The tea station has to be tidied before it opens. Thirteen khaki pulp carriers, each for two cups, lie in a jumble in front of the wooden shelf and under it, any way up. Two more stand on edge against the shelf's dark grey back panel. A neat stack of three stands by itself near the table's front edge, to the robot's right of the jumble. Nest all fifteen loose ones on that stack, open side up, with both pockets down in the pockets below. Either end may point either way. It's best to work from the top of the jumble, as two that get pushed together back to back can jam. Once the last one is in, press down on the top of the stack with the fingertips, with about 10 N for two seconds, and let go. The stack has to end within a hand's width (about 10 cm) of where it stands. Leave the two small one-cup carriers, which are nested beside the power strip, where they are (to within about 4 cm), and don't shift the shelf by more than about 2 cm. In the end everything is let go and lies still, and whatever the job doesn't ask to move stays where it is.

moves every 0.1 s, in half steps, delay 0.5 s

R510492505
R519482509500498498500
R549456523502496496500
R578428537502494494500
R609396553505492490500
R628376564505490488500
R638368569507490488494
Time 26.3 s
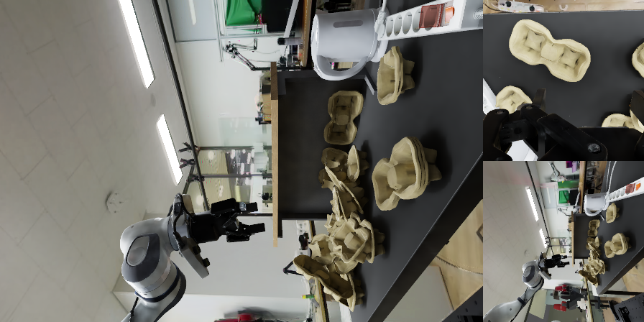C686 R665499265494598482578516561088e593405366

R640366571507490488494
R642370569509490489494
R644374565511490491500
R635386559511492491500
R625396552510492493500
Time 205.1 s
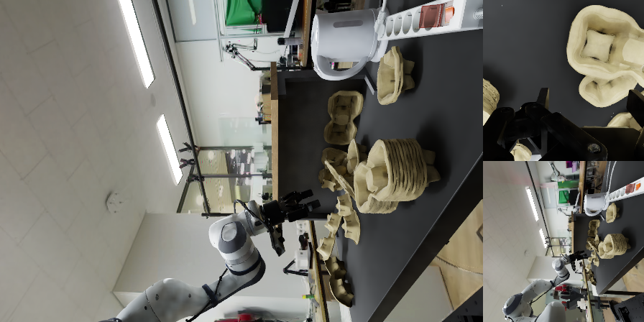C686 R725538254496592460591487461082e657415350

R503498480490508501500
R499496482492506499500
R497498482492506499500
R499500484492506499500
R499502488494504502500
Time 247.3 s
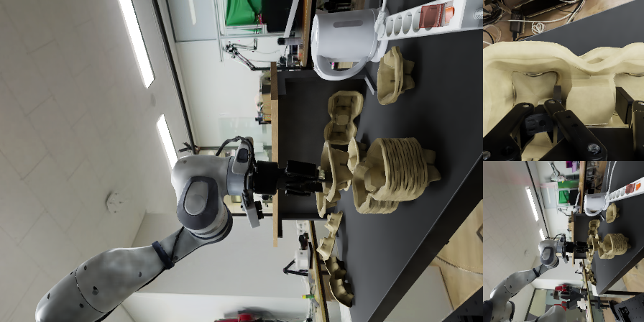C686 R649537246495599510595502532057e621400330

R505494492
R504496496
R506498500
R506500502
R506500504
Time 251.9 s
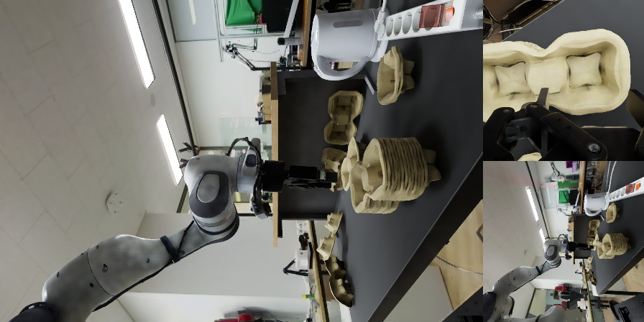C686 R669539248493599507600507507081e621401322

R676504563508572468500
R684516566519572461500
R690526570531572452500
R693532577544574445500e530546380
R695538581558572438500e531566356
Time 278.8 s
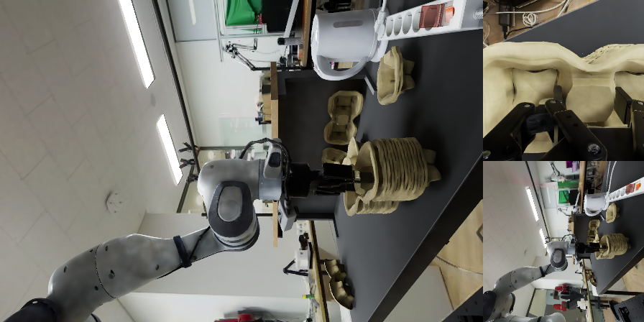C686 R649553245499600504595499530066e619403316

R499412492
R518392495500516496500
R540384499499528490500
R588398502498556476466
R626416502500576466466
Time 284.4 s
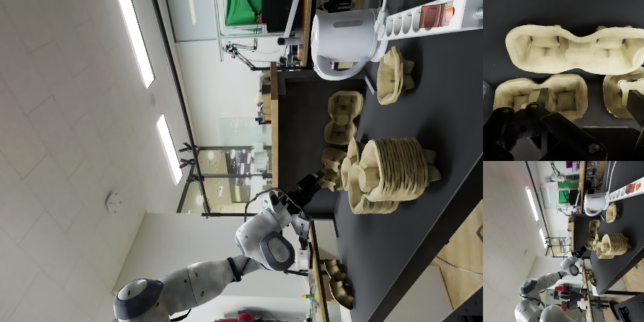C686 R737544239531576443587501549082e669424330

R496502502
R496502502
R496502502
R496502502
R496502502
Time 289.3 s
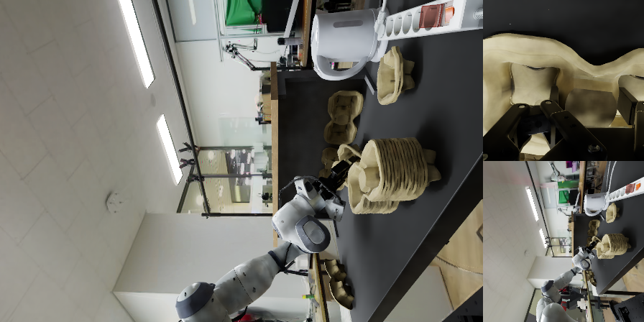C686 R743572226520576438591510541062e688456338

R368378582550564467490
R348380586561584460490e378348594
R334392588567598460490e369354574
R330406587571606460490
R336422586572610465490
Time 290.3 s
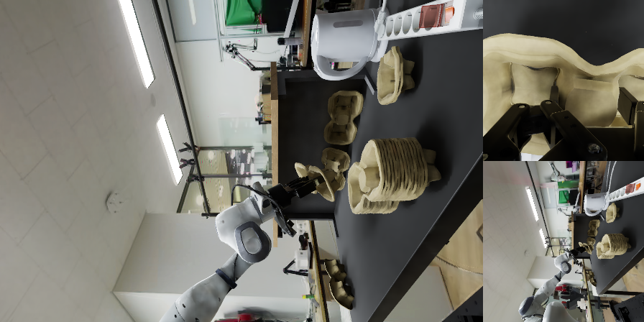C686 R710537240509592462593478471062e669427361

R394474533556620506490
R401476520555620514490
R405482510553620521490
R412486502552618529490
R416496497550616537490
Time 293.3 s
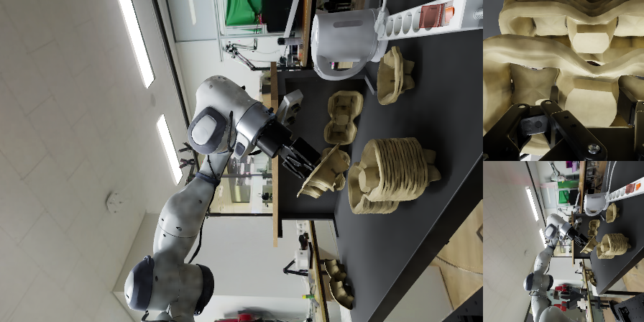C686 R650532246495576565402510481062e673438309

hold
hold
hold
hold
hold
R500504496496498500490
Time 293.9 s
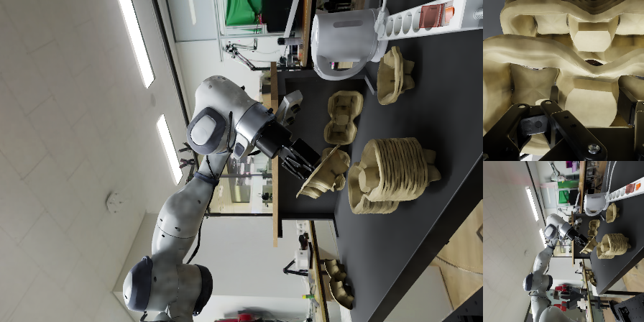C686 R649532246496575566402511482062e673437309

R500504496494498500490
R500506496486496499490
R500506498482496497490
R500508502476496496490e522498560
R502508502470496494490e526498570
R500510500468494492490
R496512500466492494490
R494512498466492494490
R494510496466492494490
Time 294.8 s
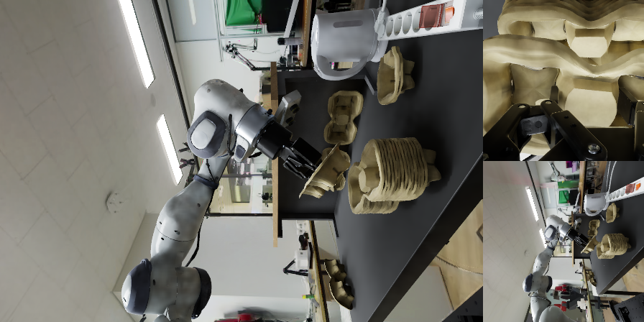C686 R650534246495581559402509480062e674436314

R494508494466492494490
R495506490464490494490
R495506488464490496490
R495504488464490498490
R493502486462490498490
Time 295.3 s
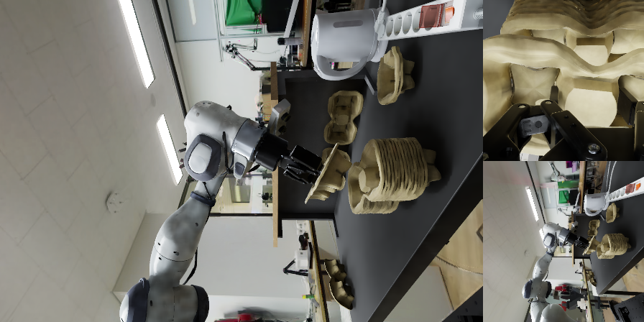C686 R650536246496590544403507477062e676434326

R493500484462488500490
R491498481460488499490
R489496479460486501490
R487494477462488504490
R488492475464488504490
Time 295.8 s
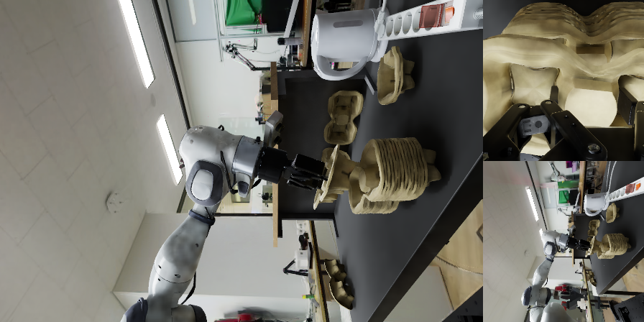C686 R650540247499597524404505474062e677433340

R490488473470488504490
R492484471474488504490
R494484472480490505490
R496484470484490503490
R496498470486490503490
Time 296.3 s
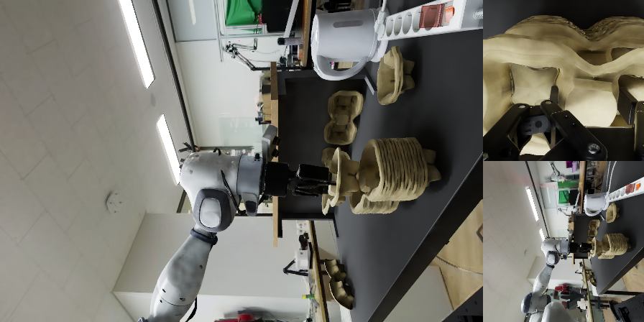C686 R650542247500600508404502471062e677433350

R498510470488490503490
R498524472490492503490
R496532470490492503490
R494534468490492503490
R492532465490492503490
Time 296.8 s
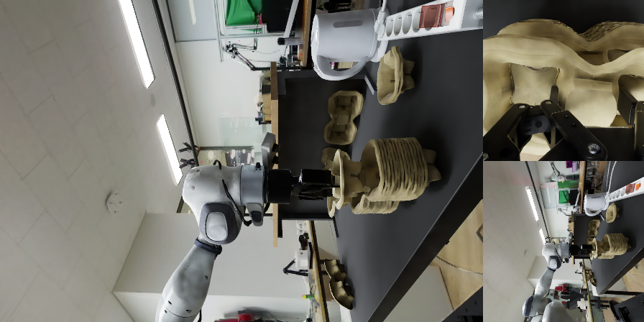C686 R649544247499600501405500470062e677436355

R492538469492492503490e524532473
R492550473494490504490e526534470
R500500500500500500490
hold
R502488496
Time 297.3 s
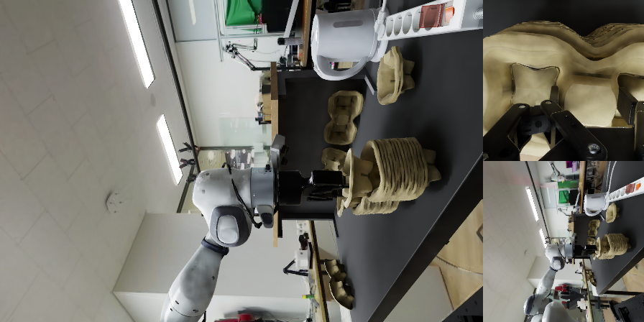C686 R650549247499600499405499470062e678437355

R505486490
R507486488
R507486488
R507480488
R507474488
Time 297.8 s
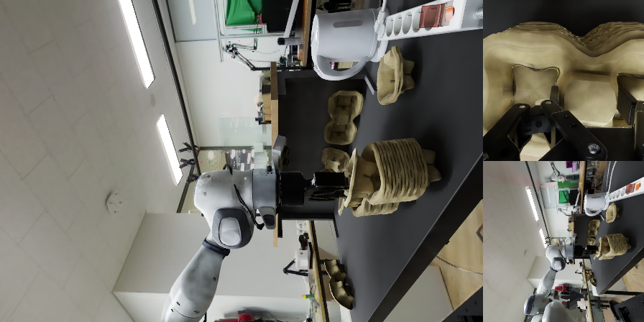C686 R649550248499600499404499473062e678437355

R507464486498494498490
R507456486496494498490
R507456484494492494490
R507462486493492492490
R507468484489488489490
R509470481485486487490
R512470475479486485490
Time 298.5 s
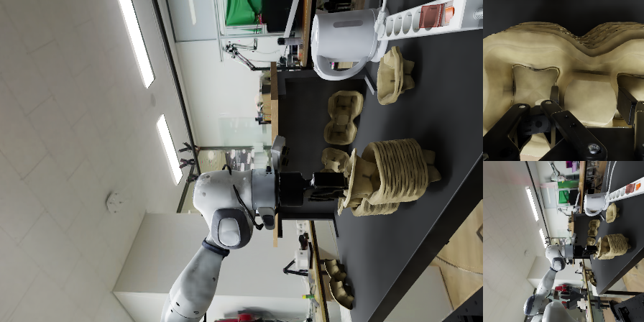C686 R649548247499600498404499473062e677436356

R512470471477486482490
R512470471477486482490
R514470471479486485490
R514472471481488487490
R516474471485488489490
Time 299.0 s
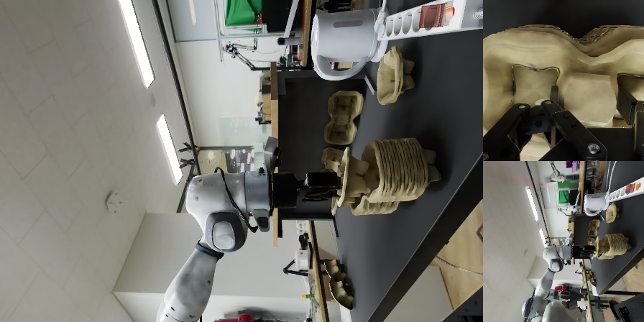C686 R648546247503600494404501471062e676434358

R516474473487490491490
R516474473488490493490
R516474473488490493490
R516474473488490495490
R513478479490492495490
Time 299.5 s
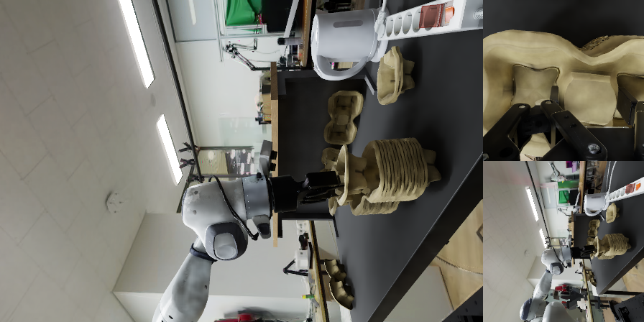C686 R648545246510599487405505468062e674432359

R511486485494494498490
R509492491
R504498494
R504500496
R504500496
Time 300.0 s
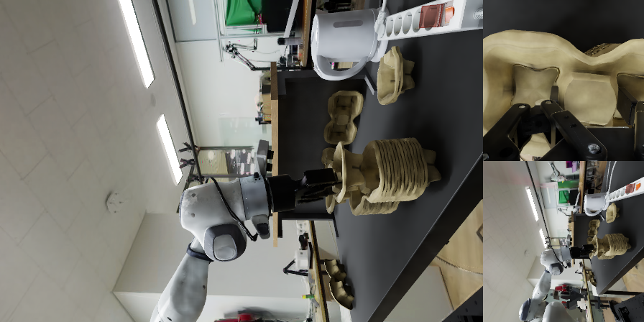C686 R649542244512598483406506466062e673432359

R502500496
hold
hold
hold
hold
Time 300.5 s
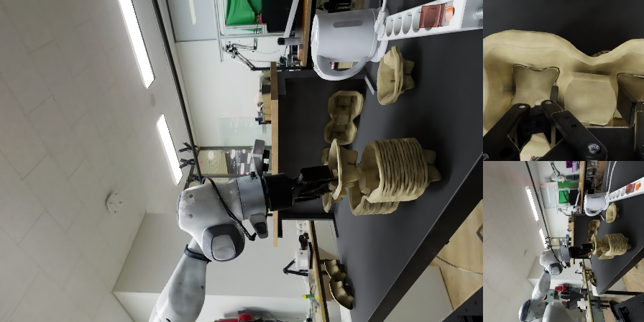C686 R650541243513597482407506464062e673431360

R498510504
R499518508502504500490
R497532508
R495544510
R492554507
R490560505
R488556503
R490548499
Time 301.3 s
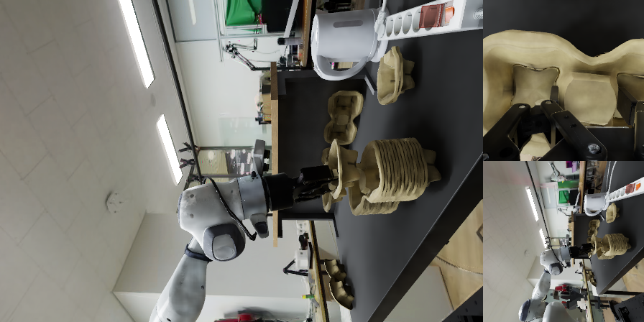C686 R651543243514597482407507464062e673432359

R492538497e508500464
R494532496e506498468
R496524498
R496518500
R496512500
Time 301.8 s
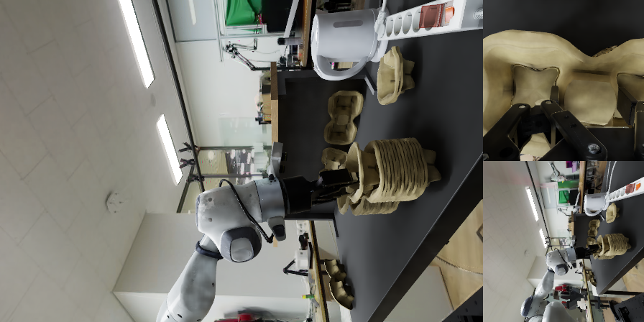C686 R651552245513598482406506465062e675433356

R496508502
R496510502500500500521
R496512502500500500521
R496512502502500500521
R494510504502500500516
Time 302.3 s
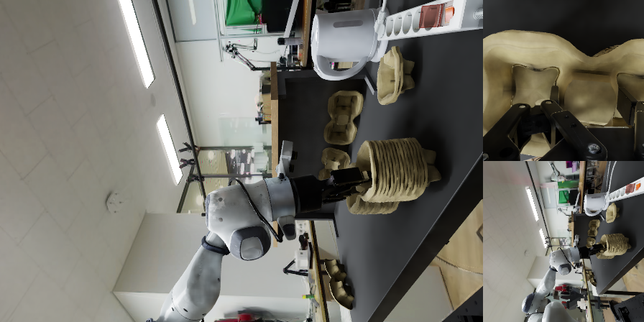C686 R650556244513597482406506465062e676434352

R492490501
R492474501
R492440505
R491408513
R512410537504492502500
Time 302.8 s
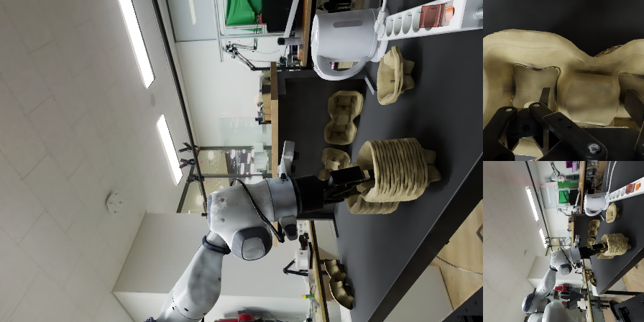C686 R651557244514597482406507465082e676433352

R532428558504486504500e449478601
R569464587503472512500e448498623
R597486604503460518500
R623496616498450524500
R631496619494444526500
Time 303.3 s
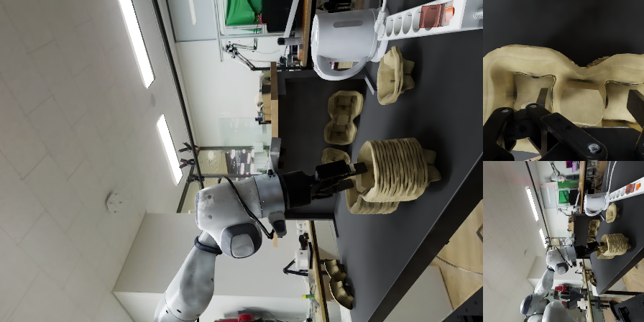C686 R651546241514597479407506464082e673431357

R631494615490442529500
R628492604488442531500
R630490595486442531500e458548593
R633488587484442531500e469546574
R635488585486442529500
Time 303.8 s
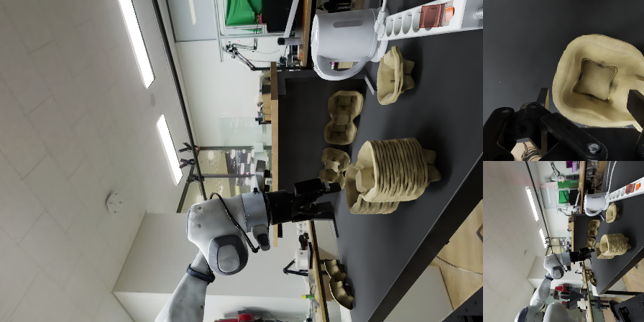C686 R676542260516597485423503436082e662430376

R637490585486442529500
R639490585488442529500
R637494587488442529500
R637496589490440529500e523536512
R633500587490440531500e534536502
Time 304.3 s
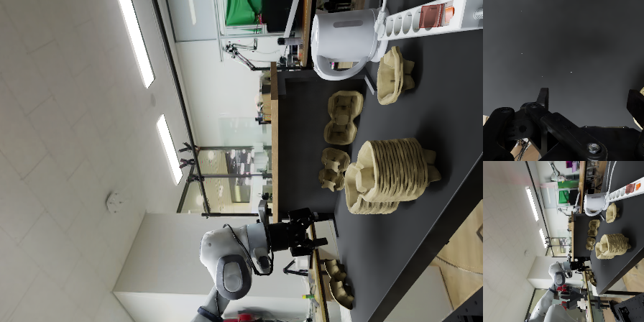C686 R703542279511598486453492412082e654432389

R633504583490438531500
R635508581492438532500
R635510577494438534500
R633514575494438536500e579550463
R634518573492438536500e587560453
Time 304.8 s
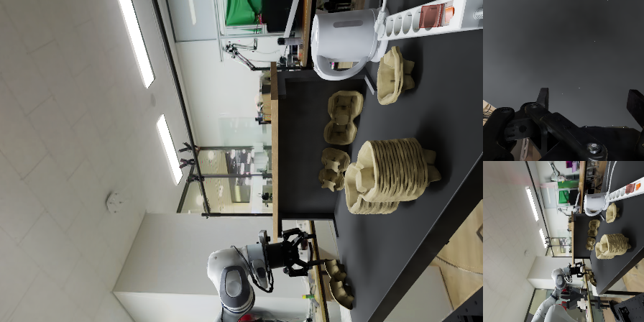C686 R734539299508598484493485401082e654435391

R633526575492438536500
R633530577492438536500
R631538577490438537500
R618548566488442537500
R605562557486446537500
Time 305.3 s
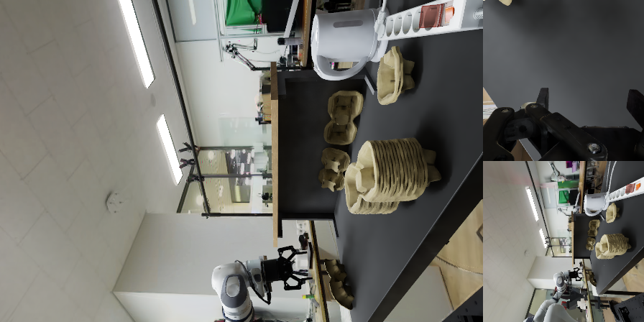C686 R769536321505599486539486409082e664439384

R570572535484460533500
R541580519482470531500
R508584501482484527500
R484582493484492525500
R469578490484498523500
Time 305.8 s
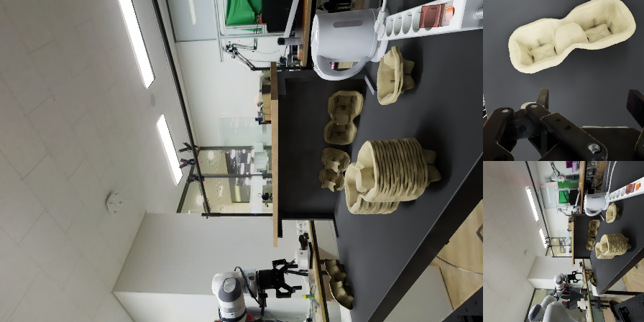C686 R797530339502599490572491431082e678448372

R461574489486500523500
R456572491486502523500
R455574489487502521500
R465570490489504517500
R476556492491504511500e506522496
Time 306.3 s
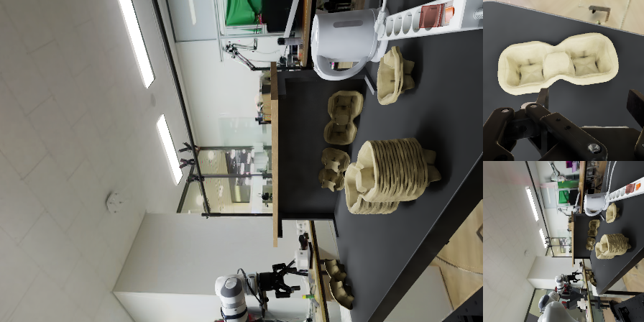C686 R806531342501599487579492439082e686459363

R486532495495504508500
R496508500
R502490500
R500484500
R498490504
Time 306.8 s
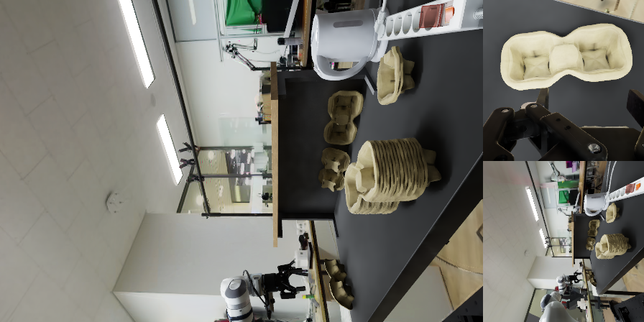C686 R801540340491598482580496440082e687463362

R496494506
R493498508
R494500506
R494502502
R494502500
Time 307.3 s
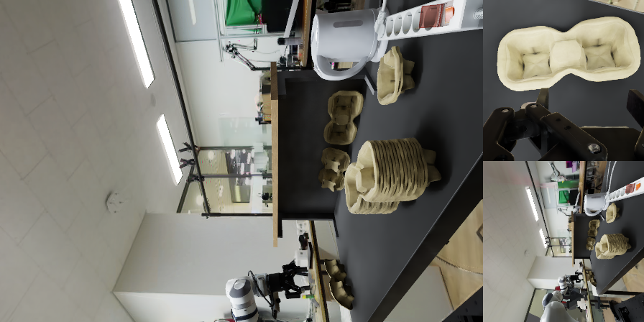C686 R801540339491598481579496439082e688464361

R494502498
R496502498
hold
hold
hold
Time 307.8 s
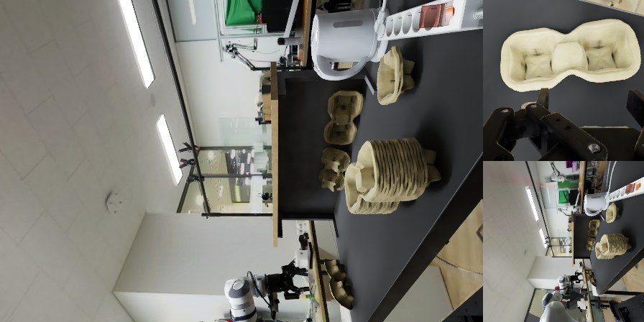C686 R801540340491598482579496439082e688464361

hold
hold
hold
hold
hold
hold
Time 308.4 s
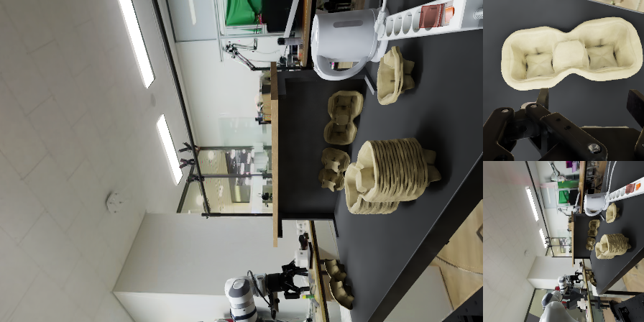C686 R800540340490598483579497438082e688463361

hold
R503552514492486505500
R506606530483474513500
R504654526481470515500
R503688512481470515500
R501666484487482509500
R500628466496492502500e510570475
R506576468
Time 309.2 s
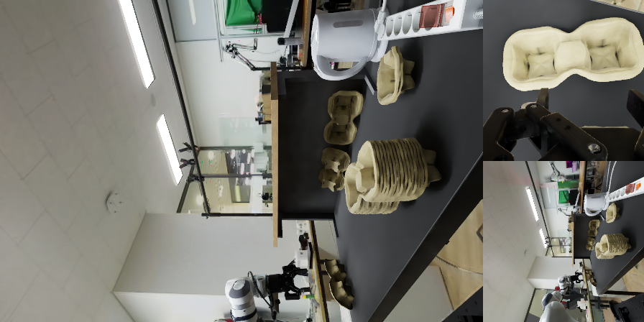C686 R799543342489598481581498441082e688467361

R505534480
R505510492
R504504498
R502502502
R502502502
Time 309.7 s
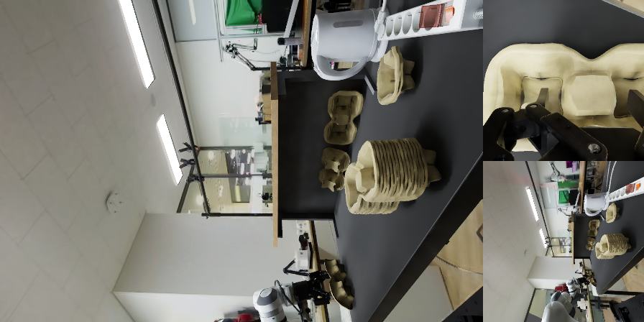C686 R798571341486595471586498449082e690482359

hold
hold
R500504500
R500506498
R500504498502498502460
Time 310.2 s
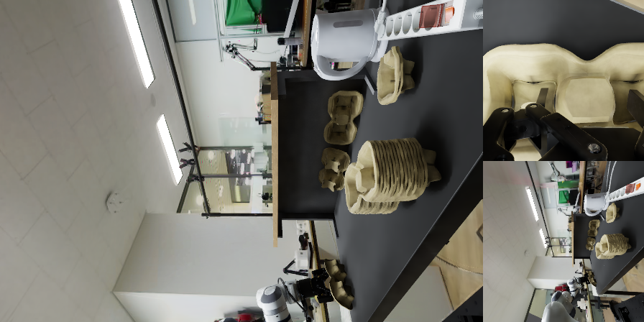C686 R798571341486595472586497449082e690482359

R502504498502498500460
R502502498502498500460
R504500498500498500460
R502500500500500500460
R502500500500500500460
R502500502500500500460
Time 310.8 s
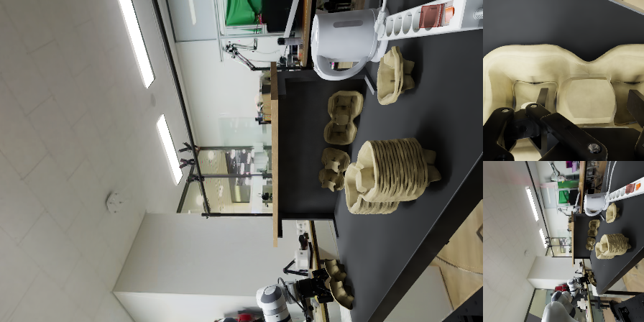C686 R798572341486595473586498450062e690482359

hold
hold
hold
hold
R500490500
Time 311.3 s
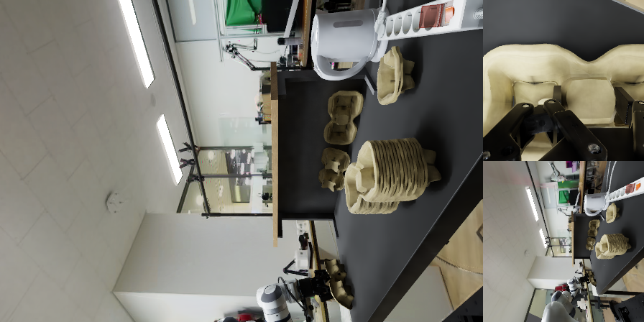C686 R798572341486595473587498450057e690482359

R500480498
R498448498
R496418498
R484396495
R475388490502500504490
R440402472508496507490e462358562
R433438476508496507490e462376560
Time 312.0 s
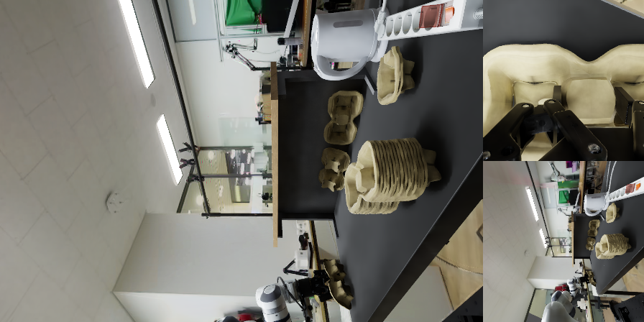C686 R800569341488596473587497450057e690479359

R404454466513494509490
R365462449521488509490
R330458429528482508490
R301452413532480508490
R281448408536480506490
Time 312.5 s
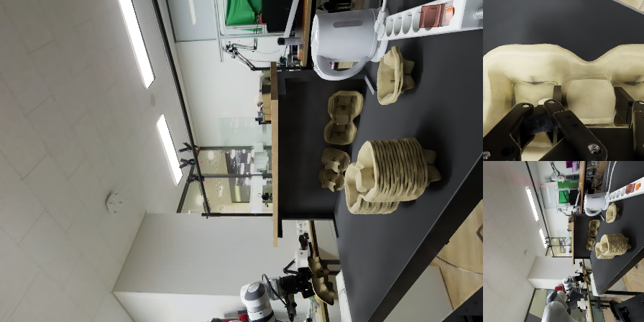C686 R798551336488596474588498453057e687466362

R273450413538480506490e376300458
R277456420540480503490e374316432
R282462426540480501490
R290464428542480499490
R298468425540480497490
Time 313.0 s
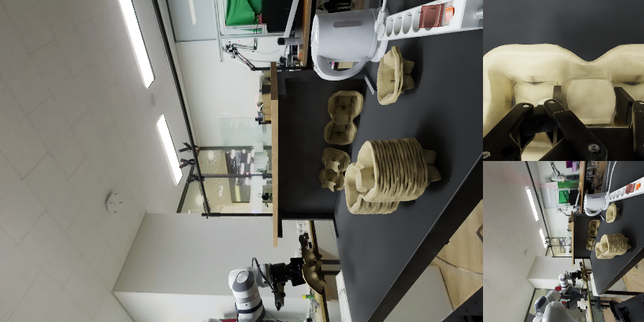C686 R779543321486598484593507464057e678444364

R307472423540480495490
R311476422539480492490e371412385
R314480424539480490490e373426388
R318484426539480488490
R322486430541480489490
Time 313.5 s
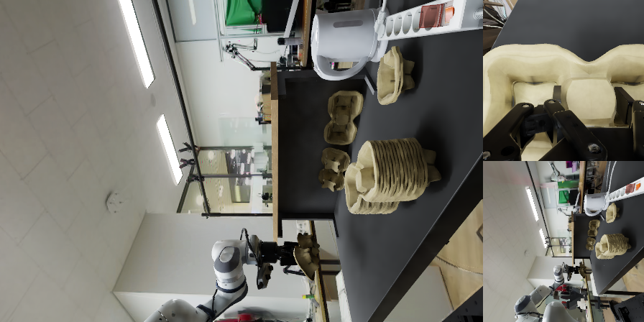C686 R743535301483598502596518480057e661418353

R322490432541480489490
R326492433541480489490
R328498431539480488490
R332502429537482490490
R334508425535482490490e511514451
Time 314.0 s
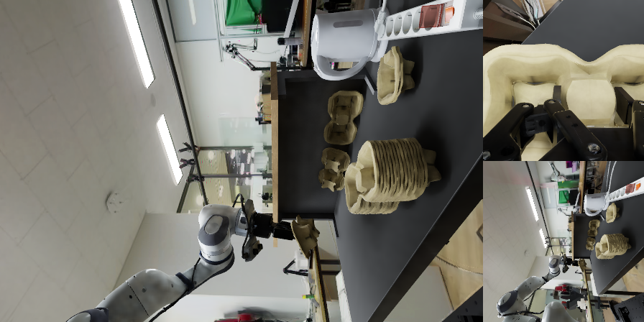C686 R710530279483597519598518499057e645407337

R337514419535482490490e540528442
R351518420531484492490
R367520421528486494490
R408522442522490497490
R444522460518494497490
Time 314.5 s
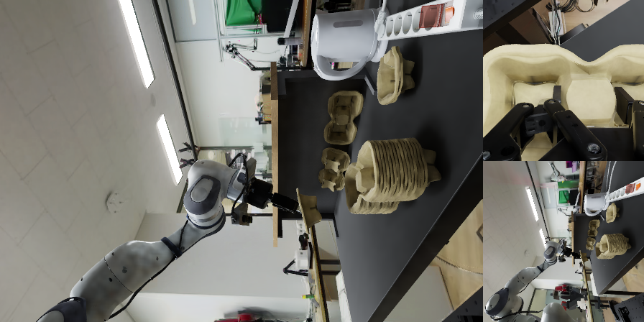C686 R674529261485590541598508519057e638405324

R483520481512498499490
R506514496508500499490
R516508503506502498490
R518504507504504496490
R514504507504506494490
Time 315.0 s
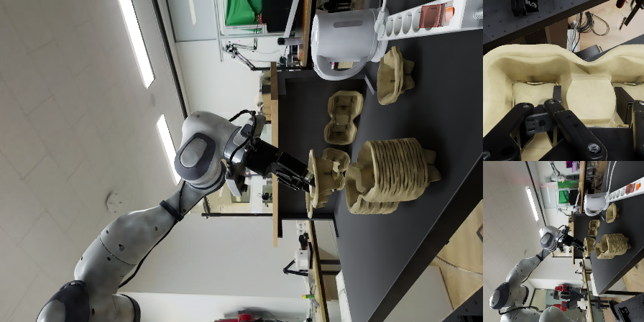C686 R650530248484585551596501528057e642409316

R510504507504508494490
R506504504502506496490
hold
hold
hold
